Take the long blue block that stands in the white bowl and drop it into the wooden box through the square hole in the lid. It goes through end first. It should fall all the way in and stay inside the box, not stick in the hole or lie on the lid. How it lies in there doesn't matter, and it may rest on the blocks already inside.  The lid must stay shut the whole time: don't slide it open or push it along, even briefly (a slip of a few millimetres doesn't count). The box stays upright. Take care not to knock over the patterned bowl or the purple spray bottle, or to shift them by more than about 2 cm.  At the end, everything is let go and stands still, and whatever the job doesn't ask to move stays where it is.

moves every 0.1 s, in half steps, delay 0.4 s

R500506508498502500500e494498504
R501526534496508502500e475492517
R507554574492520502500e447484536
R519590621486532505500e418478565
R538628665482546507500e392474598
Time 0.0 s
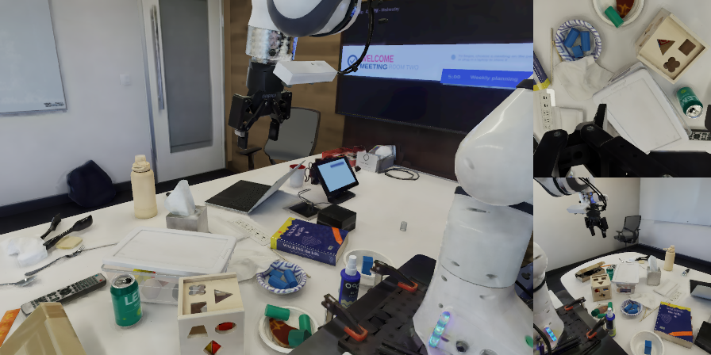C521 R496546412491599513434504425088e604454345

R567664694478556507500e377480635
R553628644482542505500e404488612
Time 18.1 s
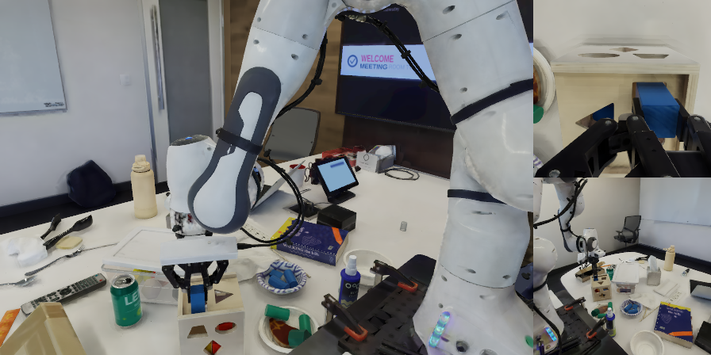C521 R466626394501600499403501478030e535471378

R502482500
R502468500
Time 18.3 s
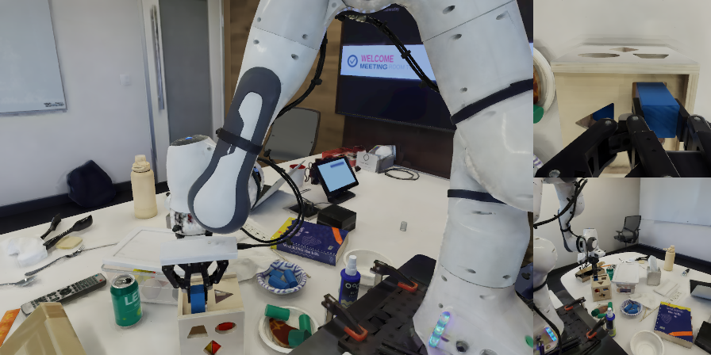C521 R466626394501600499403501478033e535471378

R502436500
R504406498
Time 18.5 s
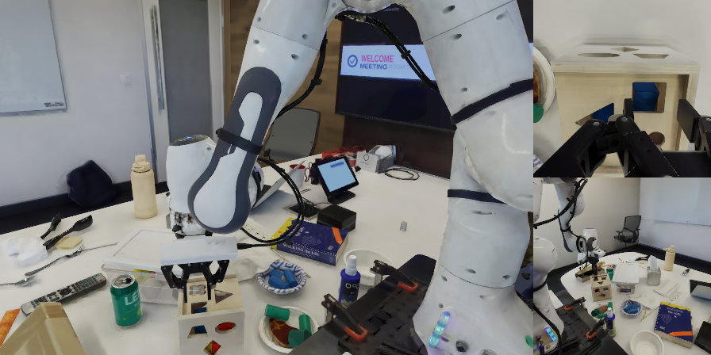C521 R466626394501600499403501477046e535471378

R506384498
R508374496
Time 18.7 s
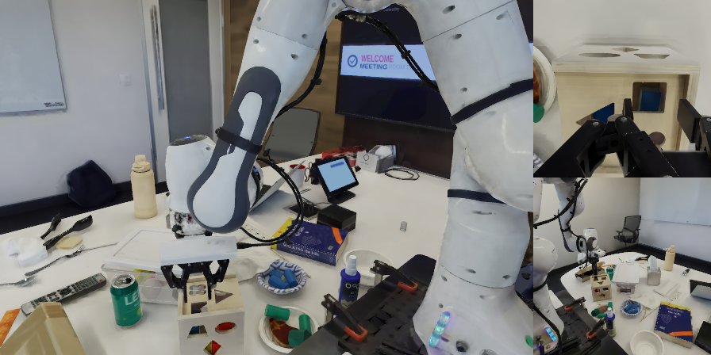C521 R466626394502600499403502477046e535471378

R512406492
R518440487
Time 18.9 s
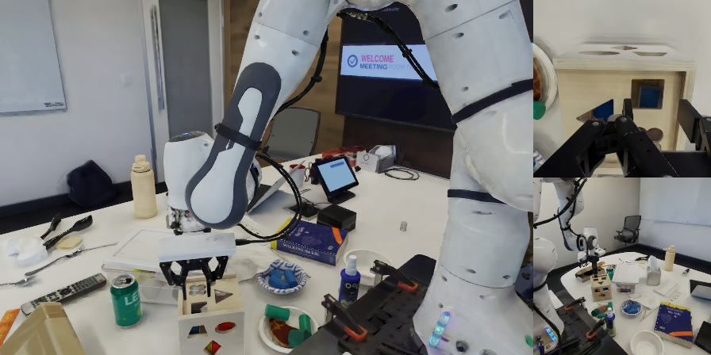C521 R465622395502600500403502477046e538469378

R519474485
R519492485
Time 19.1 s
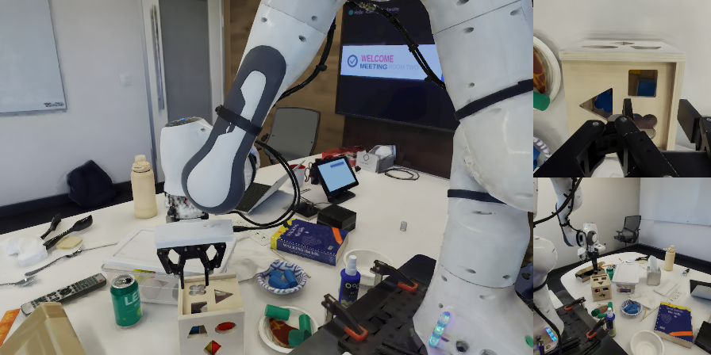C521 R464614396502600500403502478046e542465376

R517498485
R514496487
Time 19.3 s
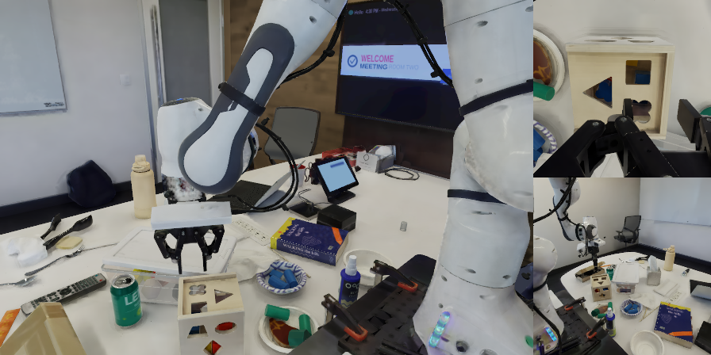C521 R464608396502600501403502478046e545463376

R510494490
R504492492
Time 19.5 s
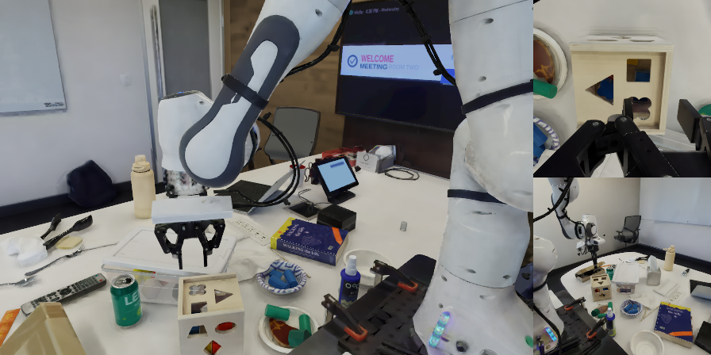C521 R464607396502600501403502478046e547462375

R502492496
R500496500
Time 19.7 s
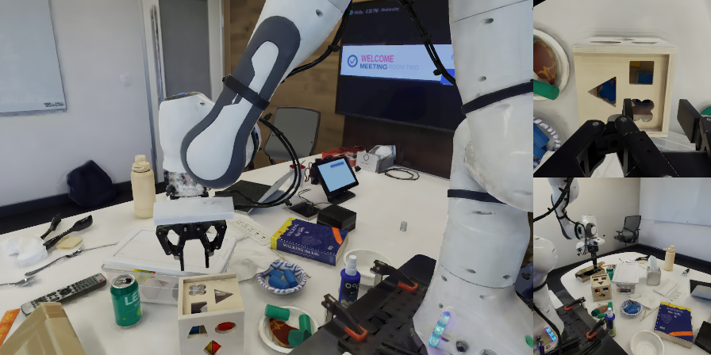C521 R466607395503600500403503477046e547462375

hold
R498502504
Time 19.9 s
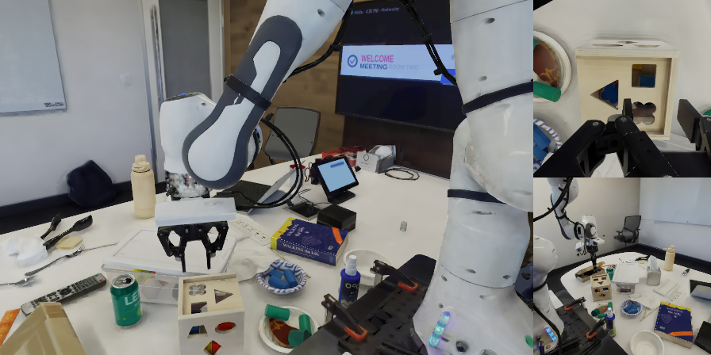C521 R466607394503600500403503477046e548461375

R496504504
R496502502
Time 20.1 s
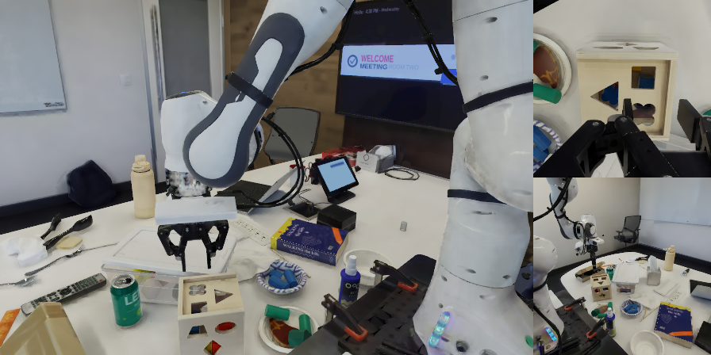C521 R467606394502600500402502478046e549461374

R496504500
R498504500
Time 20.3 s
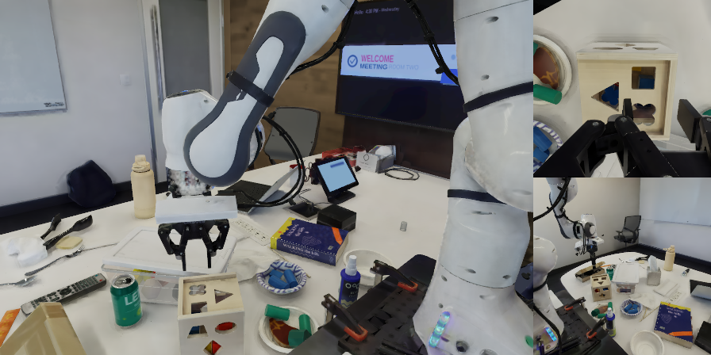C521 R467606394502600499402502478046e549461374

R498504500
hold
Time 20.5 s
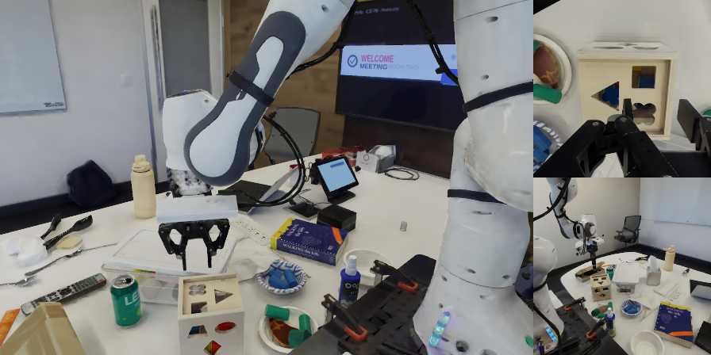C521 R467606394502600499402502478046e549461375

hold
hold
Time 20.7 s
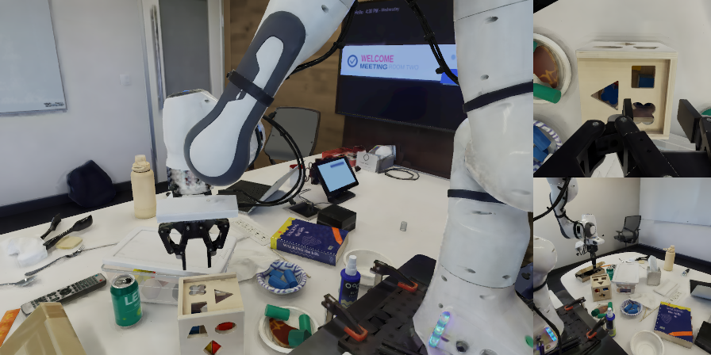C521 R467606394502600499403502477046e549461375

hold
hold
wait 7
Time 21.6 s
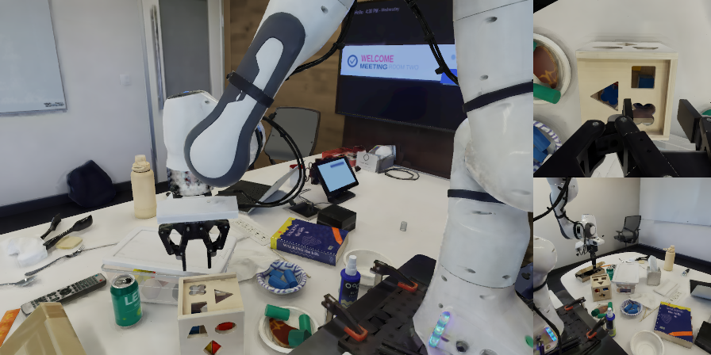C521 R467606394502600499403502477046e549461375

hold
hold
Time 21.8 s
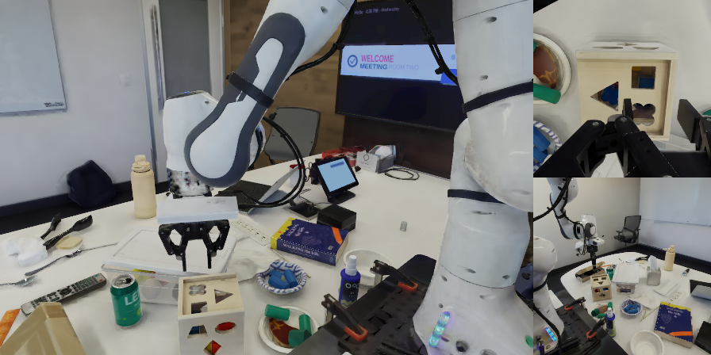C521 R467606394502600499403502477046e549461375

hold
hold
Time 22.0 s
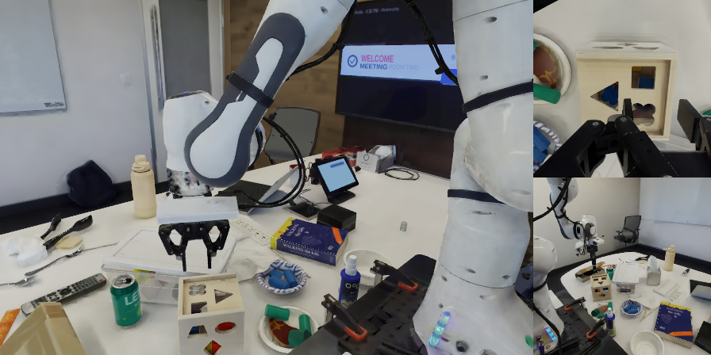C521 R467606394502600499403502477046e549461375

hold
hold
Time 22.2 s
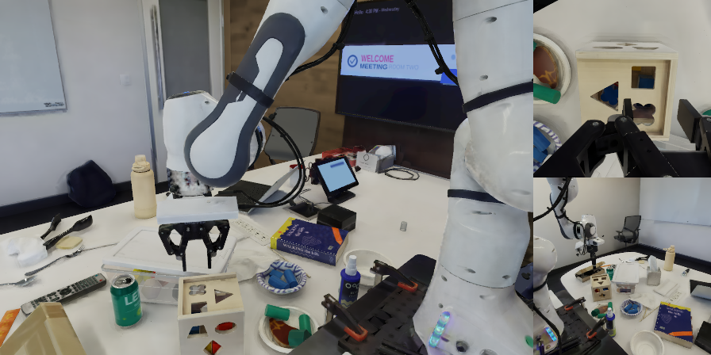C521 R467606394502600499403502477046e549461375

hold
hold
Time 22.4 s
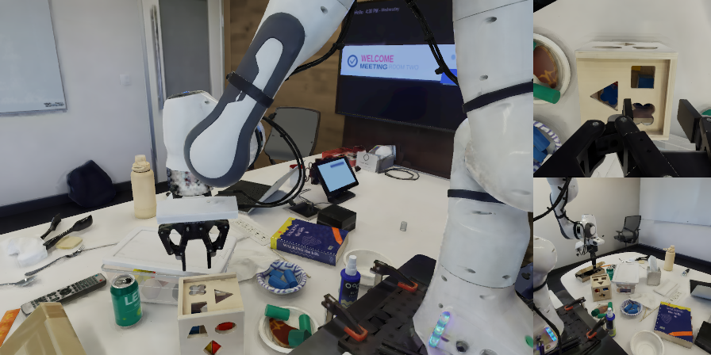C521 R466606394502600499403501477046e549461375

hold
hold
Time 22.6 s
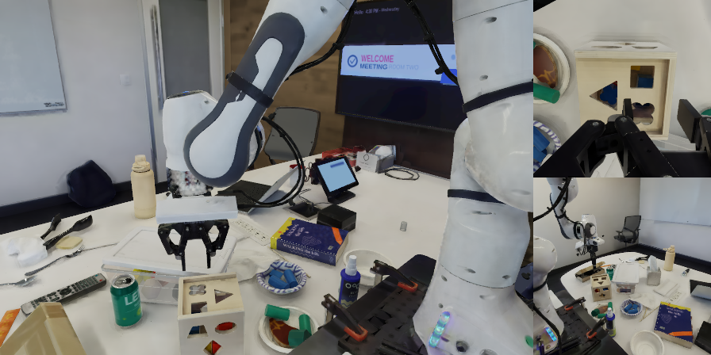C521 R466606394502600499403501477046e549461375

done
